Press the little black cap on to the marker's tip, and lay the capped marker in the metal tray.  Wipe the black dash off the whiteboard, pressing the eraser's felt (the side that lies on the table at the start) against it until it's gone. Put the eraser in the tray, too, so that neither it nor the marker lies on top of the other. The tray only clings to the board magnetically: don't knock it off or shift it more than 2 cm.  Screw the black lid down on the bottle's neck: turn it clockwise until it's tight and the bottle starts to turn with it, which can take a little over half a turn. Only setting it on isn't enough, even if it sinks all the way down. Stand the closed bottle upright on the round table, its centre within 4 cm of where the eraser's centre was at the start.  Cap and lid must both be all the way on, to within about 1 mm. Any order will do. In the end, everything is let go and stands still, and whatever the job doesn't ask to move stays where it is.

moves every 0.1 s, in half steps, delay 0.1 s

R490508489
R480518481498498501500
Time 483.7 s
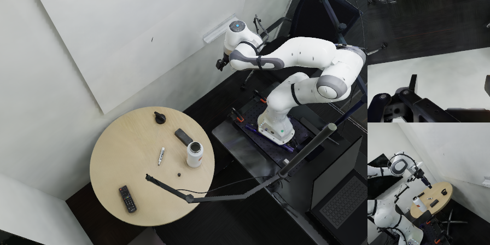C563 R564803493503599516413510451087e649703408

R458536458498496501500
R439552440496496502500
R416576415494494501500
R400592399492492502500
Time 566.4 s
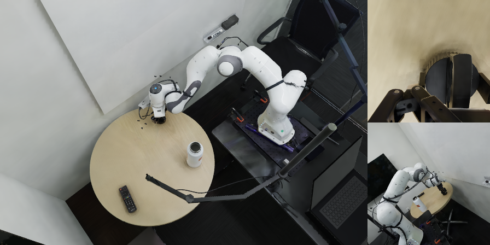C563 R464896459500600500559500581068e559760470

R505454496
R511432490
R539408471
R566392452501498497490
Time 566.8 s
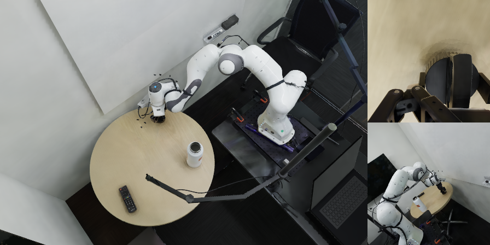C563 R464890458499600500559501581068e561756470

R593386435
R609386427501496497490
R619390425
R619392425
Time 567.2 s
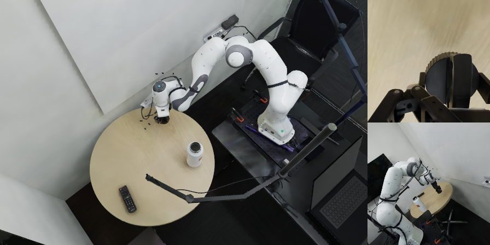C563 R473875448500600500557500582068e567741469

R618394425501498502490
R613394425
R609392425
R605390427499500503490
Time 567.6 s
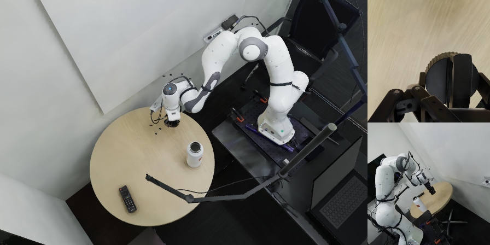C563 R490862435502600501555499584068e577724465

R601390429
R598390430501500506490
R595400434501498506490
R589408439502494508490
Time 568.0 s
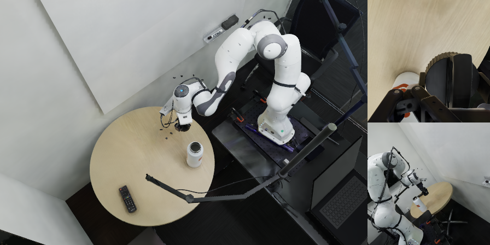C563 R506847422504600499555499583068e591710456

R571428454504494509490
R553442467505494511490
R536456477506494513490
R521460479506494513490
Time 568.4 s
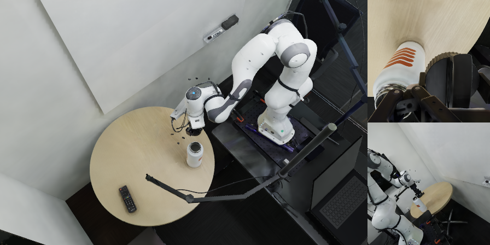C563 R521839411506600497555499584068e606701439

R519458474507494515490
R521454459505492515490
R520452453504490514490
R516448453504490514490
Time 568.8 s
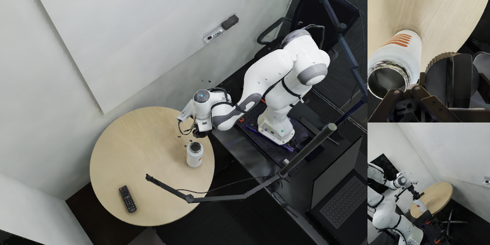C563 R529837408505600499555498583068e618699420

R507452457501492513490
R499456461499492512490e562504471
R495462465495492509490e542502491
R490466465493492508490
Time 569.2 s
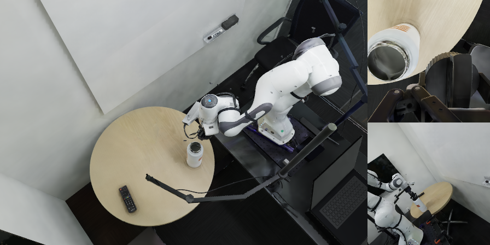C563 R534834405503600504554495584068e628700411

R487470467492494506490
R485472467492496506490
R482474466492496506490
R480474467492496506490e511498506
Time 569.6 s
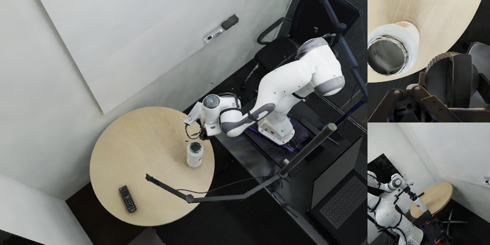C563 R535834404503600504553495585068e630700411

R480474467492496506490
R479474468492496506490
R479476470492496506490
R480478472492496506490
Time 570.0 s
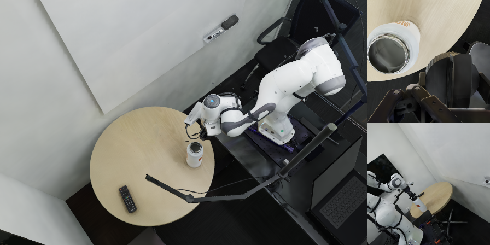C563 R535833403502600503553496585068e631700412

R484482479494496505490
R489488490496496502490
R495496498
hold
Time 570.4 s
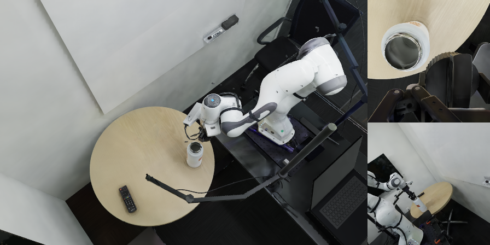C563 R533830400499600501552500585068e632700412

hold
hold
hold
hold
